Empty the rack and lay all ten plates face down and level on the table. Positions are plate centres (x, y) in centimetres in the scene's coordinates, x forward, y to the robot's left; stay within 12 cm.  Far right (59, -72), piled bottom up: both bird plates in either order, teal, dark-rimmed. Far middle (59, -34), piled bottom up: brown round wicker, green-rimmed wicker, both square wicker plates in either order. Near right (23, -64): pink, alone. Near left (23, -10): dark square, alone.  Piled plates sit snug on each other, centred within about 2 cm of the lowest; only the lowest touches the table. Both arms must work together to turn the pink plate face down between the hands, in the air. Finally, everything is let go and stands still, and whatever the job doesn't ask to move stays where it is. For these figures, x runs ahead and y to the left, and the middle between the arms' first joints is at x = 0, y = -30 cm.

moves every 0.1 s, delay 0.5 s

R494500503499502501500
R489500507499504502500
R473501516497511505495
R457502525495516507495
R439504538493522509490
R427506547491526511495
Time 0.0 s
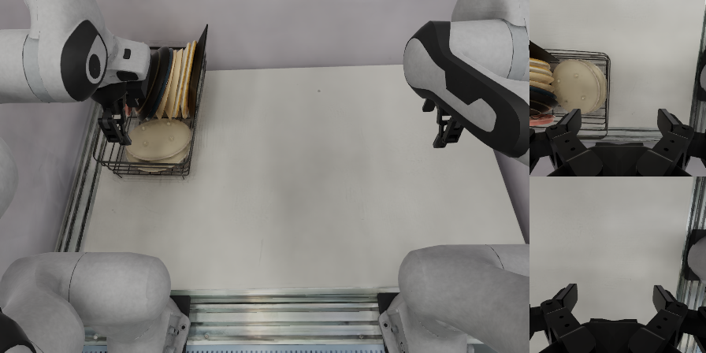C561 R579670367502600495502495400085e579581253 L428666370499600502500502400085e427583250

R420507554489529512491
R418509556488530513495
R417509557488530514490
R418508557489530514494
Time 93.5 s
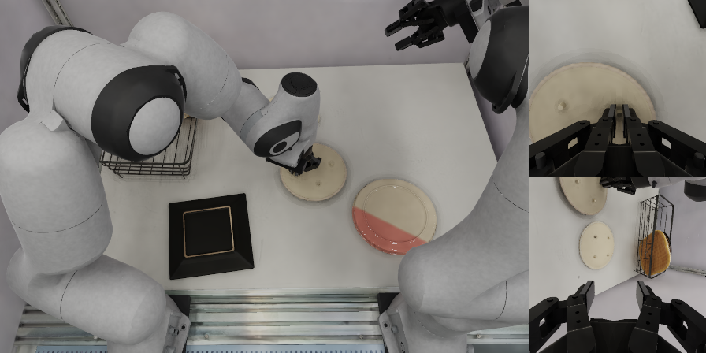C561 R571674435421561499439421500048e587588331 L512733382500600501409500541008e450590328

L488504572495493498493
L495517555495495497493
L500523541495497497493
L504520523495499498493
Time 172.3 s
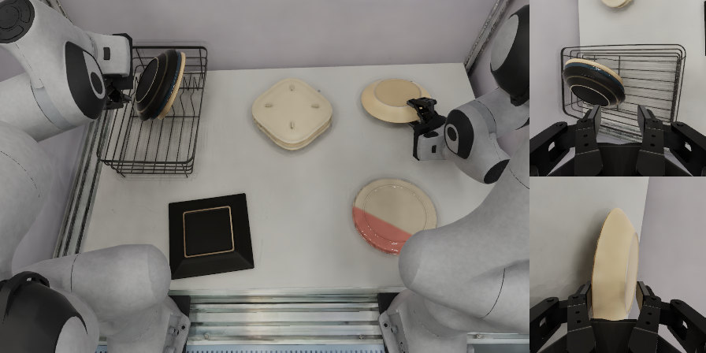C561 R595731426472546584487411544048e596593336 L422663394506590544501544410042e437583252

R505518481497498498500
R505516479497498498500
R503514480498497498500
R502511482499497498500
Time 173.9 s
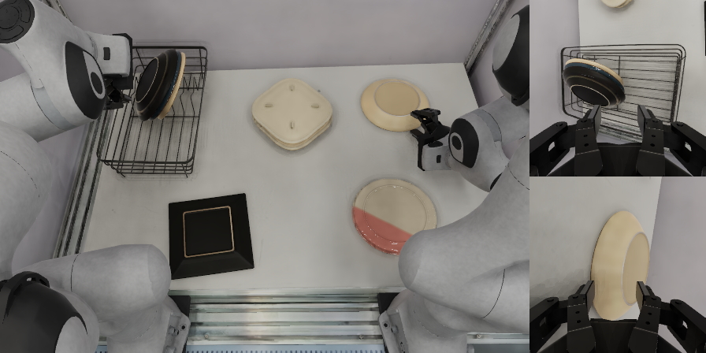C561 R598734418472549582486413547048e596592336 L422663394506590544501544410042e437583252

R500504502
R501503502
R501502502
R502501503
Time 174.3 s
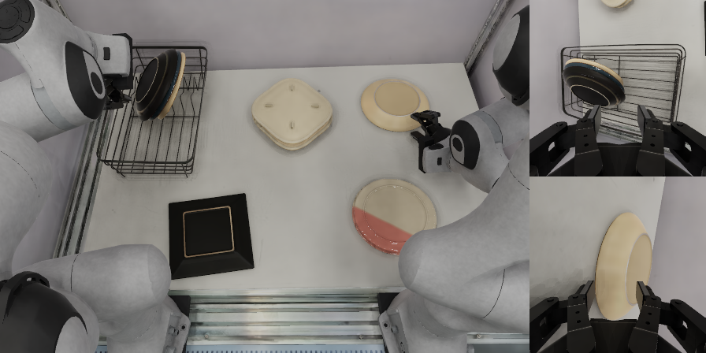C561 R598735417472550582484413547048e597593336 L422663394506590544501544410042e437583252

R502500503
R501500502
hold
hold
hold
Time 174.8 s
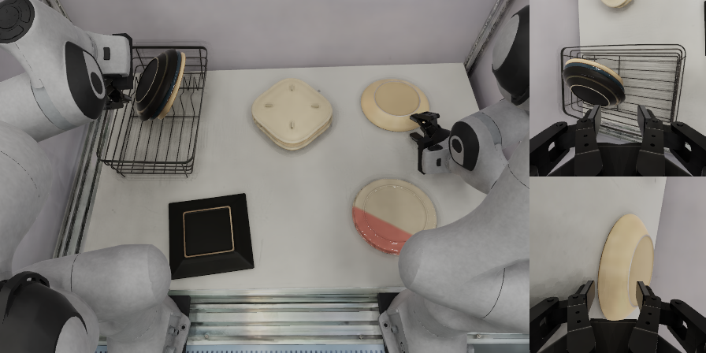C561 R598736417472550582484413547048e597593336 L422663394506590544501544410042e437583252

hold
R500493499
R500486498
R501467496
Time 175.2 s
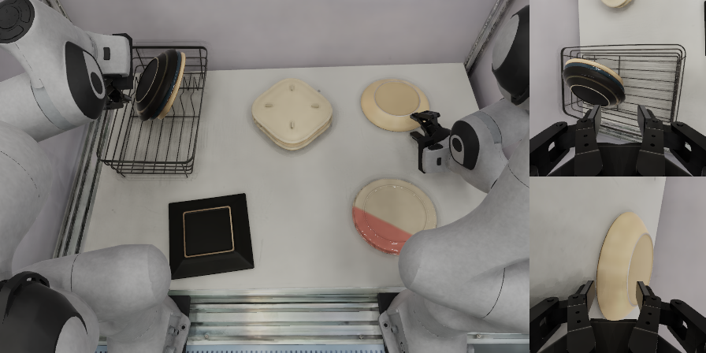C561 R598736418472550582484413547048e597593336 L422663394506590544501544410042e437583252

R501447493
R481436496500495502500
R459430497501491503500
R431441501502485504500
R411457504501481505500
R401471506501478506500
R399480509500477506500
R402482512501477506500
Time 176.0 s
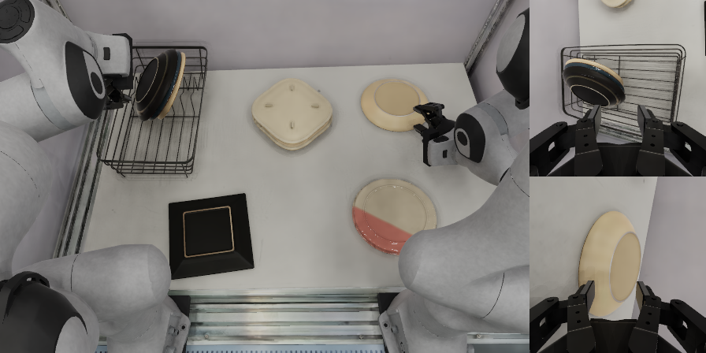C561 R596724420468548582482412545048e594588330 L422663394506590544501544410042e437583252

R405481517502477506500
R406482520502477506500
R407485522501477506500
R406487522501478506500
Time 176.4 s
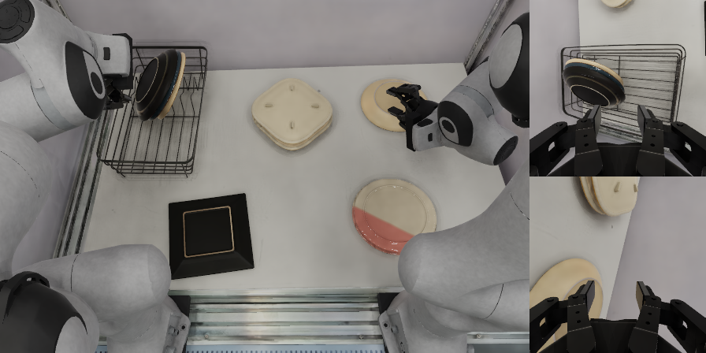C561 R574714423451544576478410538048e587583324 L422663394506590544501544410042e437583252

R406489523501478506500
R405489523501477506500
R405489523501477506500
R405488524502477506500
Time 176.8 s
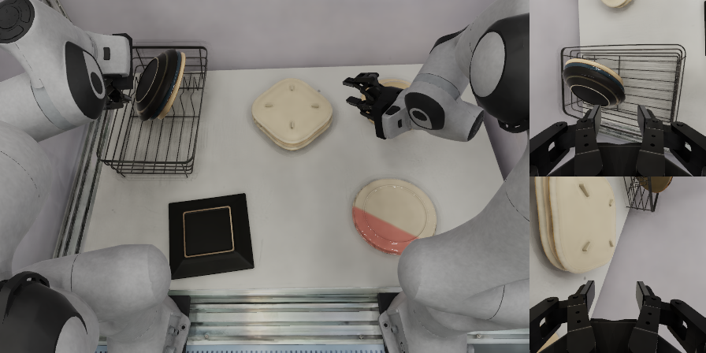C561 R545707427432538562474408528048e582584326 L422663394506590544501544410042e437583252

R405487525502478507500
R404487525502478507500
R404487526501478506500
R406487526501478506500
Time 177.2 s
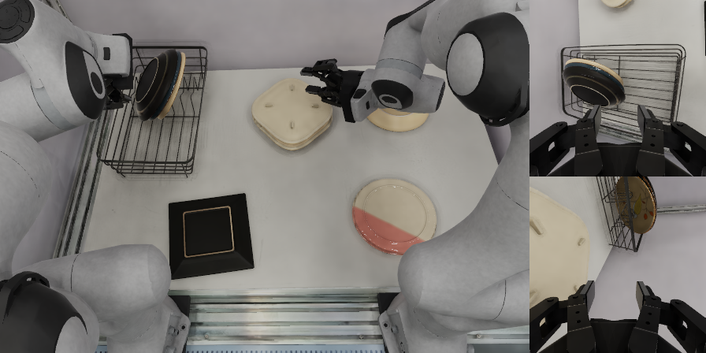C561 R518702432417533544473406519048e578589333 L422663394506590544501544410042e437583252

R407486526502479506500
R418490522501483505500
R428494519501488504500
R446498513500493503500
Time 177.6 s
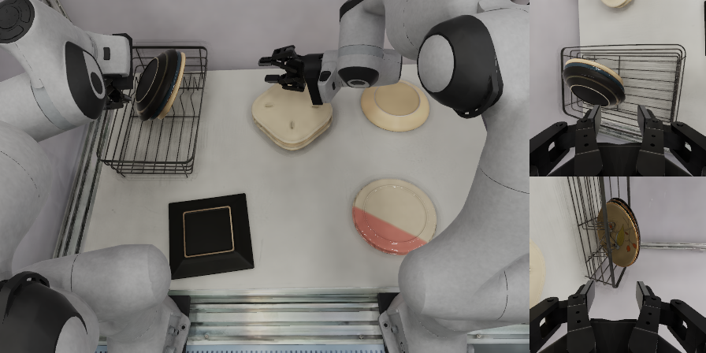C561 R490698438407527524475404509048e573597343 L422663394506590544501544410042e437583252

R460498508499497502500
R476496505
R486493503
R491491502
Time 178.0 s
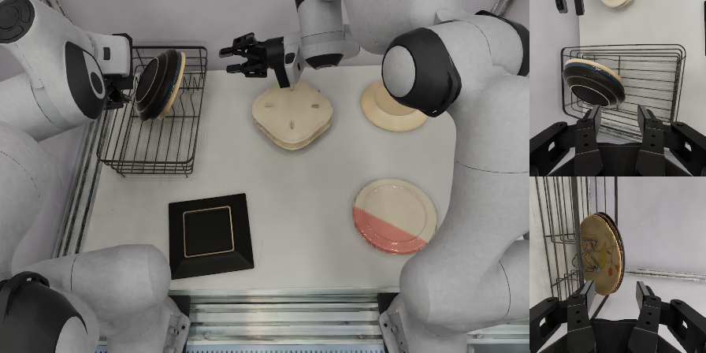C561 R466695443403522504478403501048e565610353 L422663394506590544501544410042e437583252

R492490501
R492491500
R492491500
R492492500
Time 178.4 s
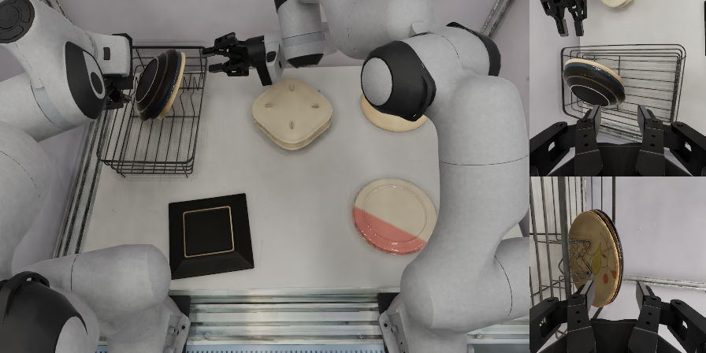C561 R456697445402520500480402499048e560618356 L422663394506590544501544410042e437583252

R494495500
R497498500
hold
hold
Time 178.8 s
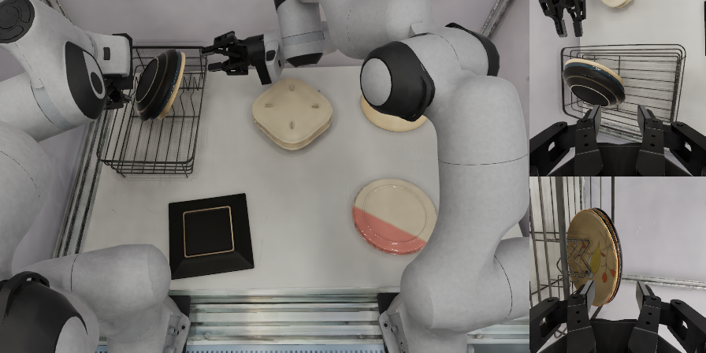C561 R455696446402520500480402500048e560618357 L422663394506590544501544410042e437583252

hold
hold
R495502498
R490503496
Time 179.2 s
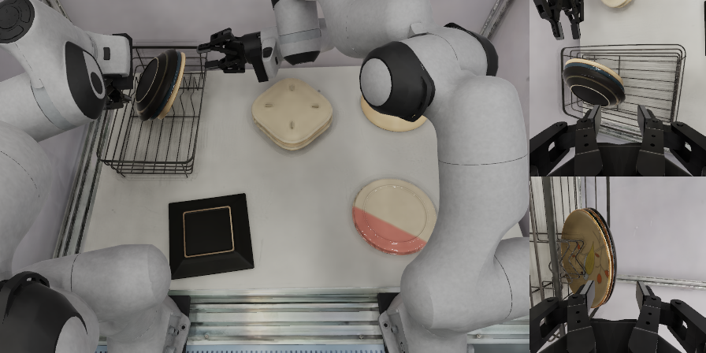C561 R453695446402520500480402501048e559618357 L422663394506590544501544410042e437583252

R481506495
R474507495500501500500
R471508497
R470508500
R473507503500502502500
R475506506500502503500
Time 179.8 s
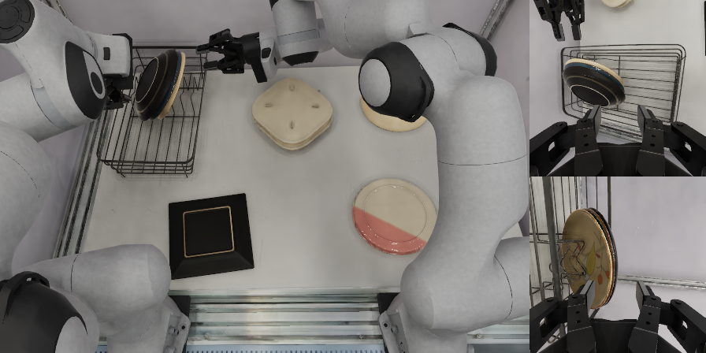C561 R452695445402521500479402501048e559618356 L422663394506590544501544410042e437583252

R479505508500503503500
R482504509499503503500
R485503509499503503500
R487502508499502504500
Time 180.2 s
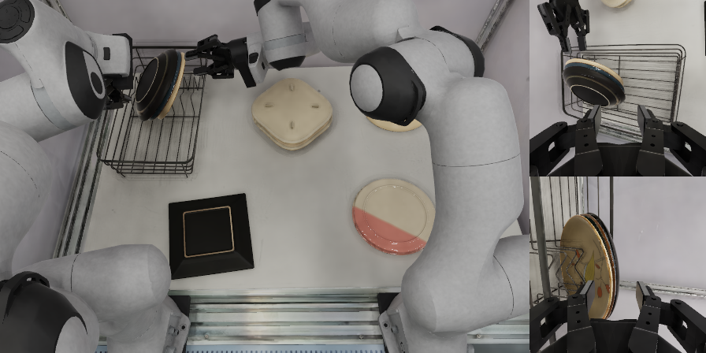C561 R445697442403523499477403500048e555619356 L422663394506590544501544410042e437583252

R491501507500502504500
R494500506500502503500
R496500506500502503500
R497499506500502503500
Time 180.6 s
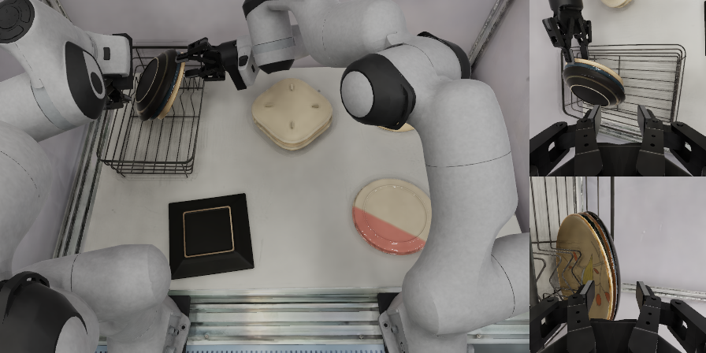C561 R439699442403523499477403500048e552623356 L422663394506590544501544410042e437583252

R497499505500502503500
R497500505499502503500
R497500504
R497501503
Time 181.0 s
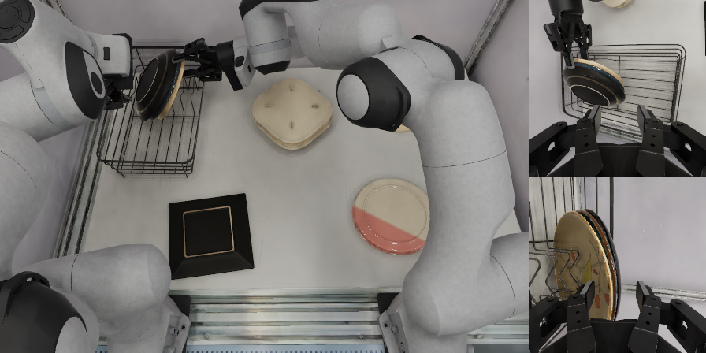C561 R437699443403523500477403500048e551624357 L422663394506590544501544410042e437583252

R498500502
hold
hold
hold
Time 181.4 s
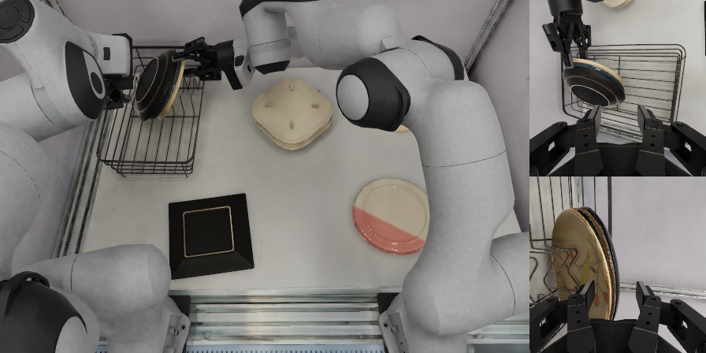C561 R437699443402522500478402501048e551625357 L422663394506590544501544410042e437583252

hold
hold
hold
hold
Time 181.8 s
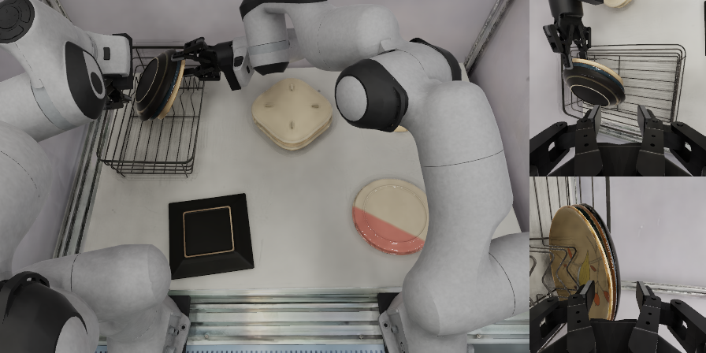C561 R436699444402520501480402502048e550626357 L422663394506590544501544410042e437583252

hold
hold
hold
hold
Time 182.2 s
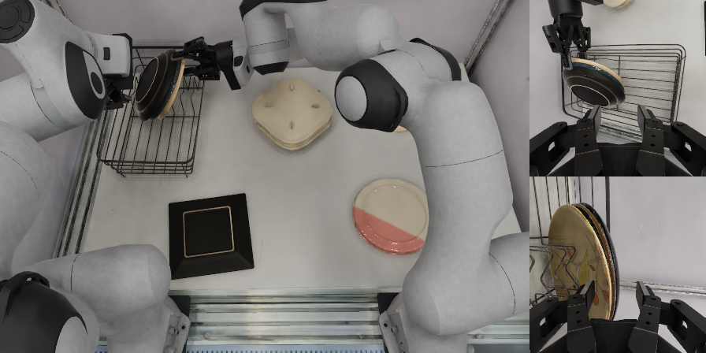C561 R436699444402520501480402501048e550626357 L422663394506590544501544410042e437583252

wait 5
R500496498
R499491498
R498484498
R497479499
R496475499
R496474498
R497476498
R497476498
R498478499
R500481499
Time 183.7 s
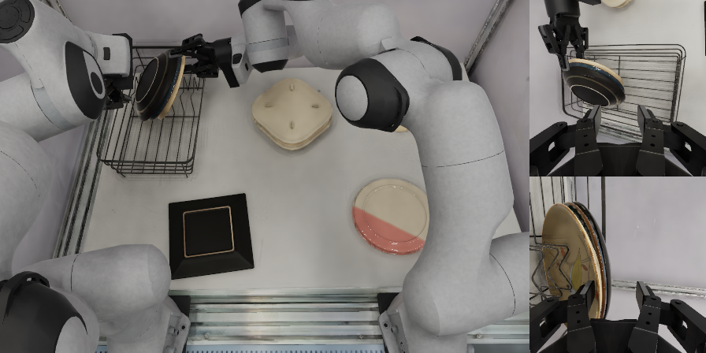C561 R435696445402519501481402500048e550625357 L422663394506590544501544410042e437583252

R501484499
R502485500
R502486500498500499460
R502487500498500499460
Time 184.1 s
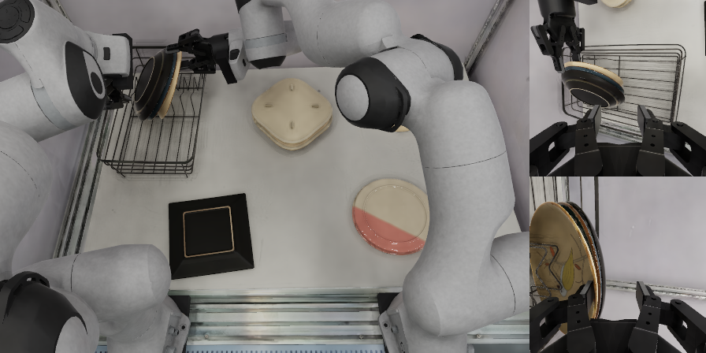C561 R434692444402519501481402499048e550624356 L422663394506590544501544410042e437583252

R503490500499500496460
R504495499499500492470
R505500499500499488484
R504502498500499486500
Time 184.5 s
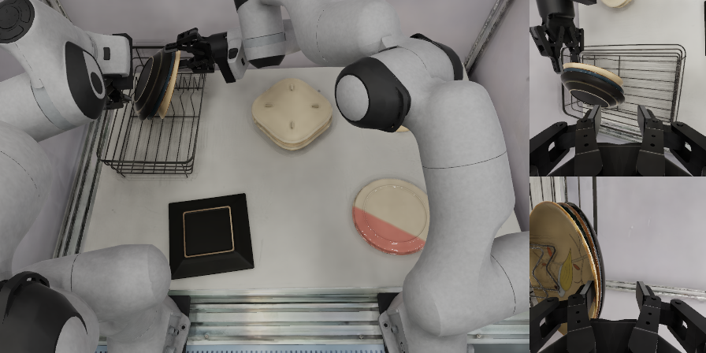C561 R433691444402519501481402500047e550623356 L422663394506590544501544410042e437583252

R501501497500499487500
R499500497499499487500
R498500497500499491500
R499500498500500494496
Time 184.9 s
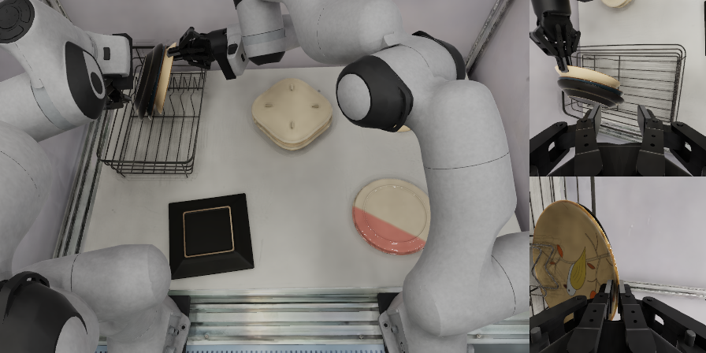C561 R434690445403523502477403501005e550621355 L422663394506590544501544410042e437583252

R500501499500500497496
R502503500
R502503500
R502503500
